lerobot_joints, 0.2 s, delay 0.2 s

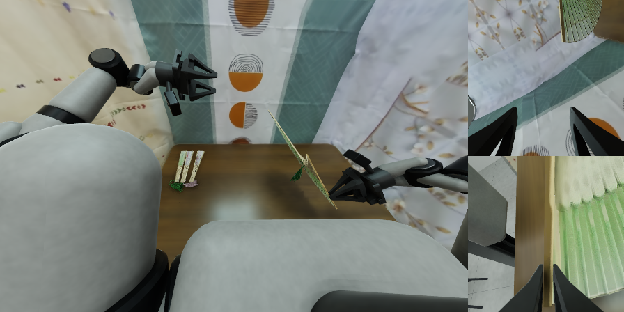R joints -60 107 -85 -118 49 -10 -75, 250 -240 169, -14 83 -53, 90 -11 -42, 9. L joints -37 60 -6 -106 -33 -75 -3, 463 116 414, 8 -98 -18, 40 20 -89, 49. Torso joints 552. Base. Camera 63 58 533, 70 0 -72, -1 -100 0
{"right_j1.pos": -60.2, "right_j2.pos": 107.0, "right_j3.pos": -84.8, "right_j4.pos": -118.1, "right_j5.pos": 49.4, "right_j6.pos": -9.6, "right_j7.pos": -74.7, "right_grip.pos": 10, "left_j1.pos": -36.8, "left_j2.pos": 59.7, "left_j3.pos": -6.3, "left_j4.pos": -106.3, "left_j5.pos": -33.5, "left_j6.pos": -74.7, "left_j7.pos": -2.7, "left_grip.pos": 54, "t1.pos": 552.3, "forward.pos": 0.0, "left.pos": 0.0, "turn_left.pos": 0.0}

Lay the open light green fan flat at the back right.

{"right_j1.pos": -62.0, "right_j2.pos": 110.2, "right_j3.pos": -83.2, "right_j4.pos": -115.2, "right_j5.pos": 43.4, "right_j6.pos": -10.0, "right_j7.pos": -76.4, "right_grip.pos": 0, "left_j1.pos": -36.8, "left_j2.pos": 59.7, "left_j3.pos": -6.3, "left_j4.pos": -106.3, "left_j5.pos": -33.5, "left_j6.pos": -74.7, "left_j7.pos": -2.7, "left_grip.pos": 55, "t1.pos": 552.3, "forward.pos": 0.0, "left.pos": 0.0, "turn_left.pos": 0.0}
